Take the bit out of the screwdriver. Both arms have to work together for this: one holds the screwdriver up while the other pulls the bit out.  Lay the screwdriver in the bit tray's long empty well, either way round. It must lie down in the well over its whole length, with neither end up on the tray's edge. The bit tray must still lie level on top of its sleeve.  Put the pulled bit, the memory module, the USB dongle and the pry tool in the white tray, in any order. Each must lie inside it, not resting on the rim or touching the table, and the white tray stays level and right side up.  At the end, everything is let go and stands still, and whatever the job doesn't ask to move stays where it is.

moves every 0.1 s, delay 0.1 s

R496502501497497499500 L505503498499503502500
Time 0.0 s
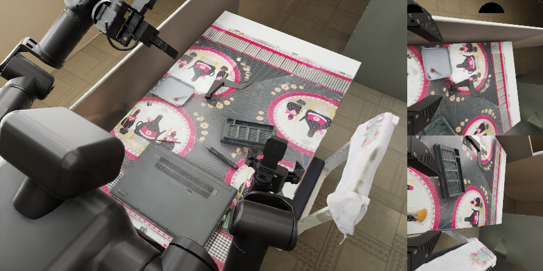C559 R557701351536559572590497457108e507693242 L471673435538583541573500432108e383649382

R492504503494493499500 L510505496498506503500
R487505506491489498500 L518509493496510505460
R485505506490487498500 L521511493495513507460e524473508
R485506506489486497500 L523511492495514507460e519460510
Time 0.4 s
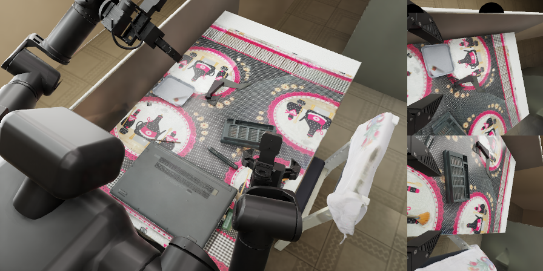C559 R552703353528565571595493469108e515691244 L476676432537587533565501424096e389645384

R491507504488487496500 L520509494496513508460
R488507505487486496460e553466510 L520510493497513509460
R487507506488486497460e547464514 L521510493497514508460
R489506507489486497460 L521510493496514508470
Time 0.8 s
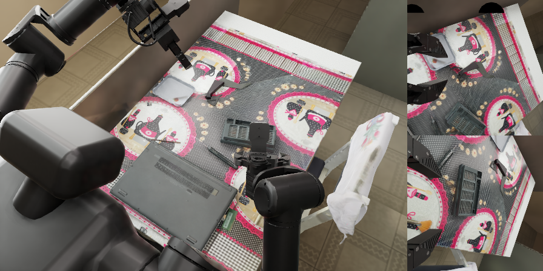C559 R545706354516576563599487491096e535679246 L485681429534592519548500412043e398629386

R488505507489486496460 L521511492496514509484e537464492
R485506507488486496460e531463525 L514507495498509506494e523472494
R487506506488486496471e528461527 L501502503501503504500
R488505508489486497484 L495500506
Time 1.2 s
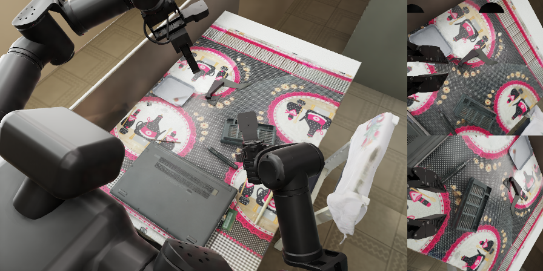C559 R538710356507585551598484514043e548666255 L492684426528595510535499406020e409618384

R486504508489486497495
R486505507488486496500e513463533
R486505506488486496500 Le497489500
R488504508489486496500 Le497487499
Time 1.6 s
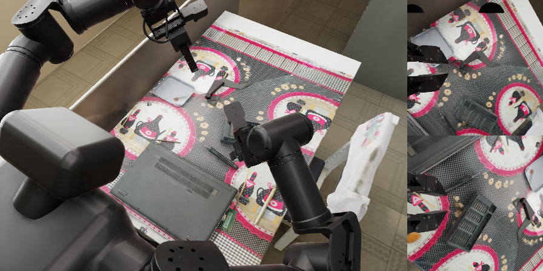C559 R531713359500593537592486536033e554652268 L492684426528596509534499406020e409617384

R486505508489485496500 L495500506
R487505507489485496500
R485505507489486497500 L501501498
R487504508491487497500
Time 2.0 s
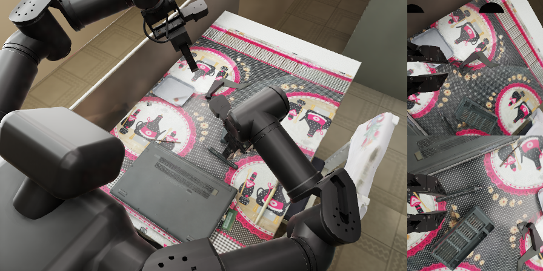C559 R525716361497598520582491556033e553640281 L492684427527596510535500406020e409614384

R489503507492489497500e491464528 Le497487499
R492503505494491497500e491466524 Le497487499
R500500505497495497500 L495500505
R499501503497496498500
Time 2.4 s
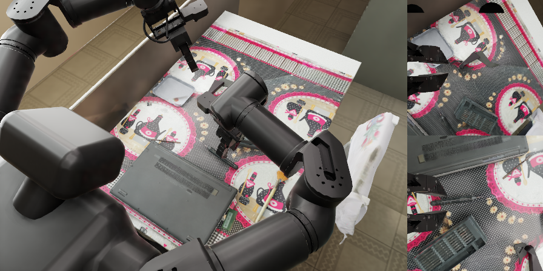C559 R520717363498600509573495568033e550629291 L491684427527596511535501406020e408612384

R495502503497495499500 L501500498
R493502504497495499500
R495502504496495499500e490482514 Le498490499
R495502504496495499500e489481514 Le498489498
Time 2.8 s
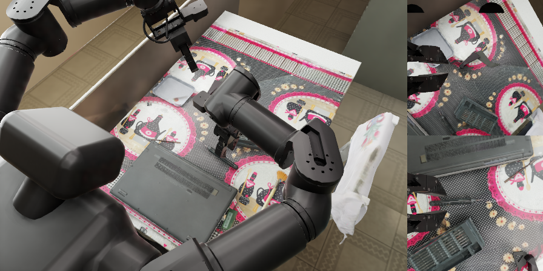C559 R518719363499600504568498573033e547625296 L492684426528596510535499406020e408611384

R498500504497496498500 L498500502
R498500502
L501501498
hold
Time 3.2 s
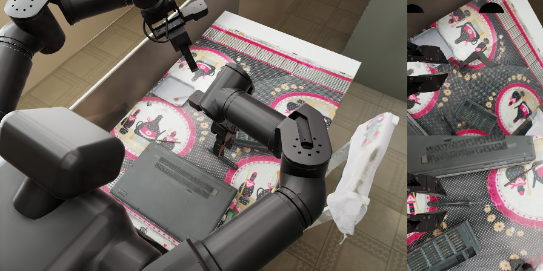C559 R517719364500600500565500576033e544621300 L492684427527596510535500406020e408609383

hold
hold
hold
hold
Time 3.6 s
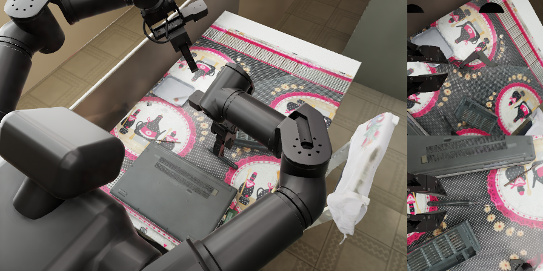C559 R517719364500600500565500576033e544621300 L492684426527596510535500406020e408609383

hold
R500507501
R500515501
R499526499500499500500
R498532499
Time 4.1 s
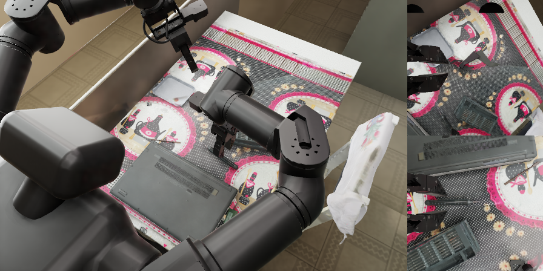C559 R517722365500600501565500576033e544622300 L492685426527596510535500406020e408609383

R498527498
R499520498
R500512499 Le499492498
R500508498 Le499491498
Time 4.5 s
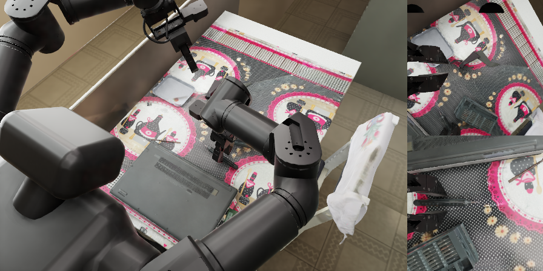C559 R517731365500600500564500577033e543627301 L492685426528596510535499406020e408609383

R499504499 L497500503
R499502500
R499501500500500500467
R500501500500500500467
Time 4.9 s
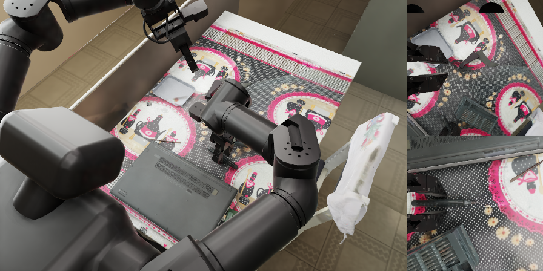C559 R517733365500600500564500577028e543628301 L492685426527596510535500406020e408607383

R500501500500500500477
R500501500500500500484
R500501499500500500484
R500501499500500500484
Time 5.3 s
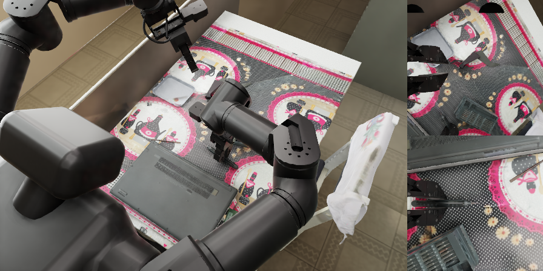C559 R517733365500600500564500577017e543628301 L491685426527596510535500406020e408607383

L504501496500503498500
L508503492500507496500
R500489500 L510506486500511494500
R500477500 L512509482500514492500
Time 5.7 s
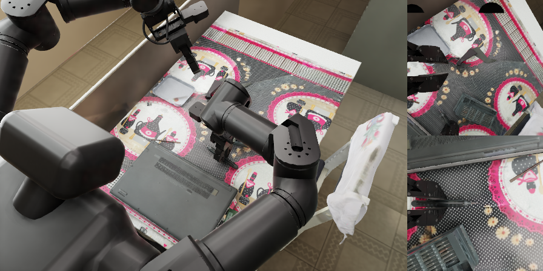C559 R517732364500600500564500577017e543627301 L494685424532594508528499404020e406607383

R502464502 L511510482500514493500
R504460503501499500490e504471497 L509509484499512494500
R504464504 L509507486499510495500
R512470512503497503490 L509508486500511494500
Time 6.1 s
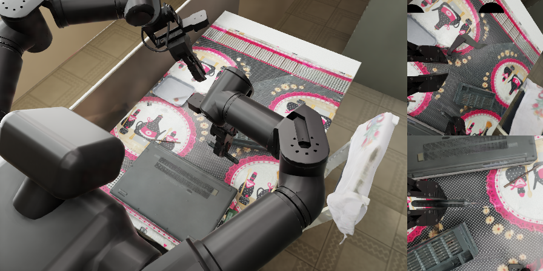C559 R516720365499600500564500577017e544620299 L499687418543590501509497400020e400610385

R516473518504494507490 L511509483500514493500
R517482513503497504490 L506508488499509496500
R518488516504496505490 L506508489499507496500
R519491522505492509490 L510507488500510494500
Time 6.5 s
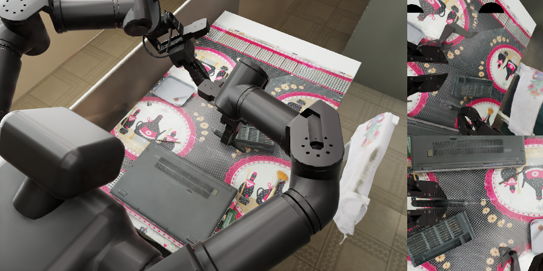C559 R521712371491599505558502582017e547614295 L504690412550586493493496400020e398613386

R524492520505495507490 L507508488500509495500
R522492520505496507490 L507508488500509495500
R519492521505494508490 L508507488500510495500
R522494518504495507490 L506508489499509496500
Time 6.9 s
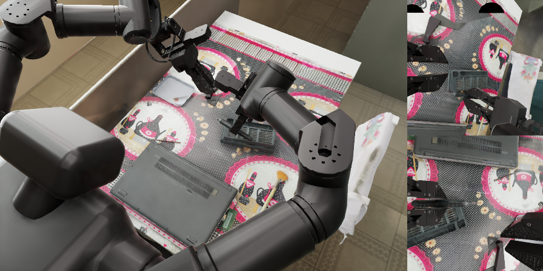C559 R528708380478597510549502587017e550615292 L508691407556582486479498402020e397616386

R513497510502497504490 L503505495499505498500
R509497509502498503490 L504504496500504498500
R507496510502497504490 L505503495500505497500
R509496510502497504490 L504505494500504498500
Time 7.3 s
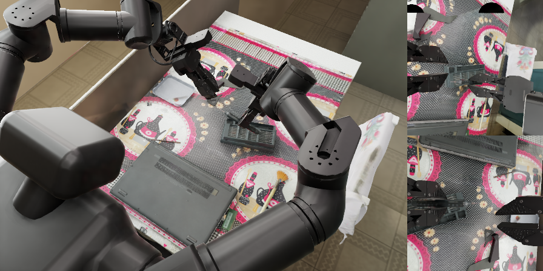C559 R533706384471595513544501590017e550618292 L510693404558579480470498405020e397619386

R507496509502498503490 L503504496500503498500
R505497507502498502490 L503503496500503498500
R504497506502498502490 L502503498
R503497505 L502503498500502499500
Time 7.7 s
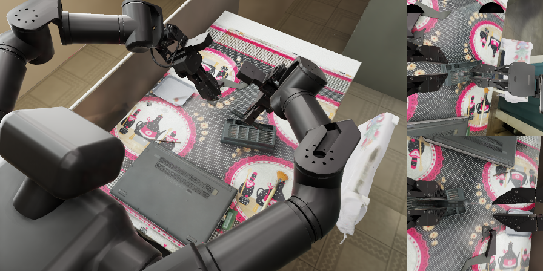C559 R536705388467593514541500591017e549620294 L511694402559577477465499406020e398621387

R503497506501499502490 L502502497500503499500
R502497506501498503490e497509504 L502503498500502499500
R503498504 L502502499
R500498503 L500502499
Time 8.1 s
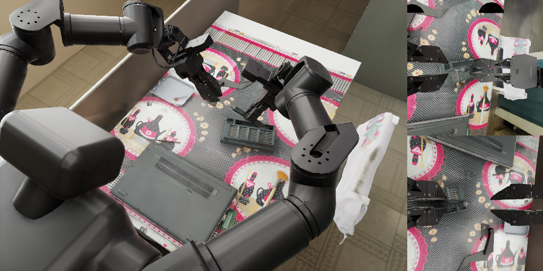C559 R538705389464592515539500592017e548622295 L512694401560576476462500407020e398621387

R499498502
R499498501
hold
hold
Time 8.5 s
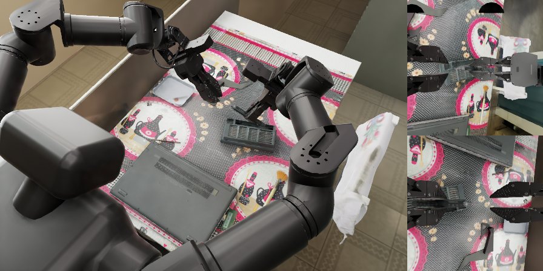C559 R538705390464592515539501592017e548623295 L512695401560576476462500407020e399622386

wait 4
L505501498
L510501496500501500500
L517501492
L520501492
L517503493
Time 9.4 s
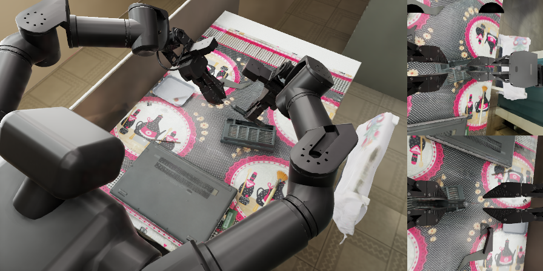C559 R538704390464592515539501592017e548623295 L516695399559577475461500408020e402622386

L513504495
L507502497
L503500498
L501499500500500500479
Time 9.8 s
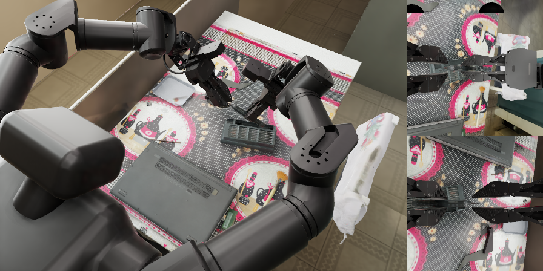C559 R538704390464592515539500592017e548623295 L520697397559577475461500408020e406623385

L501499500500500500479
L501499500500500500487
hold
hold
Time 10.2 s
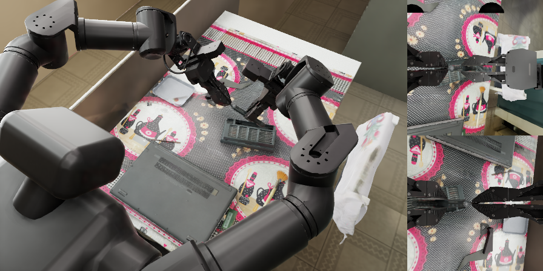C559 R538704390464592515539500592017e548623295 L520697397559577475462500408003e406623385

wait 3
L500499500
L498498501
L494496502
L490495504
L492496503
L493498503
L492499503
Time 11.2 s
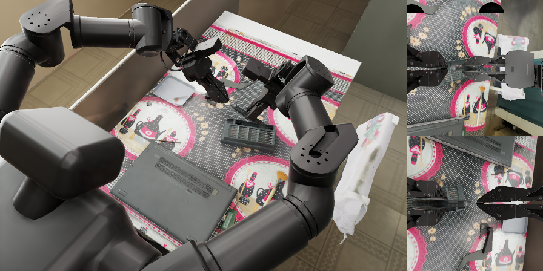C559 R538704390464592515539500592017e548623295 L518694398560576475461500408003e404622386

L492499504
L493500503
L492500503
L492499504
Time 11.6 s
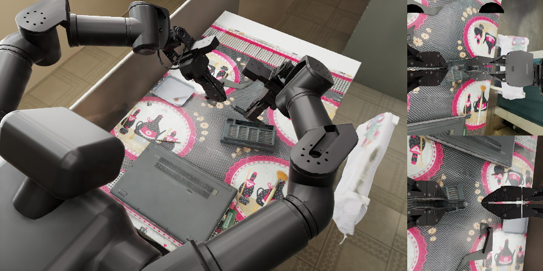C559 R538704390464592515539500592017e548623295 L516694399560576475461500408003e402621386

L494499503
L496501502
L497502501
L497502501
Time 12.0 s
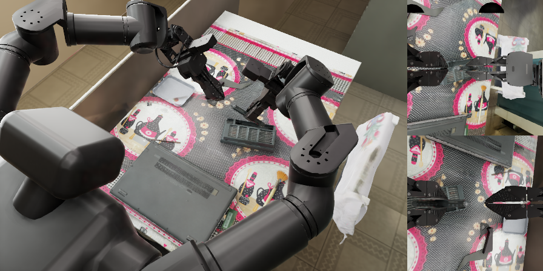C559 R538704390464592515539500592017e548623295 L514693400560576475461500408003e400621386

L498502501
L498502502
L498501501
hold
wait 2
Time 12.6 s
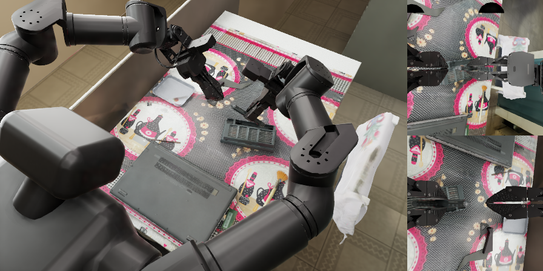C559 R538704390464592515539500592017e548623295 L514693400559577475462500408003e400621386

hold
L492506509502498503498
L485511518504495505498
L479513524505493507498
L477514524505494508498
L478514524506494508498
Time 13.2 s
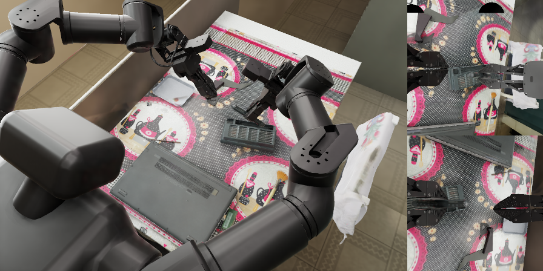C559 R538704390464592515539500592017e548623295 L507698407554582484468502405003e398620386

R502503501500499498490 L478514525506493507498
R504505501500498495490 L478514524506493507498
R504505502500497494490 L477514524505493508498
R505506503500496492490 L478514523505493508498
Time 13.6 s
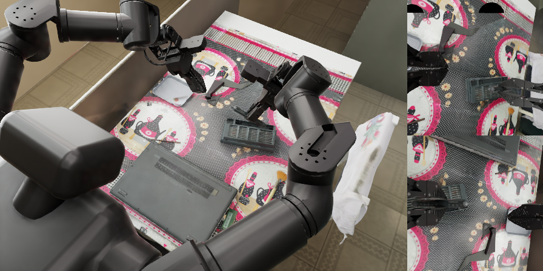C559 R539706390468594514537499593017e547623296 L498704417546589496477507403003e397618386

R507508505500495490490 L478514525506493508498
R507509504500495490490 L479514524506494508498
R507508505500495490490 L479514525506494508498
R508508504500495489490 L478514525506493508498
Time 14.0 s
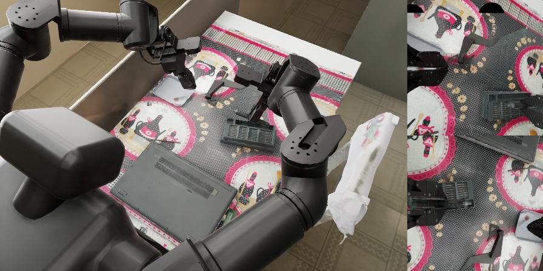C559 R542710391480597512531495595017e545622299 L489710428535593508485513402003e398618386

R508508505500495489490 L478515524505493507498
R508509504499496490490 L478516524505493507498
R508509504499496491490 L477516524505493508498
R508509503500497491490 L478515523505493508498
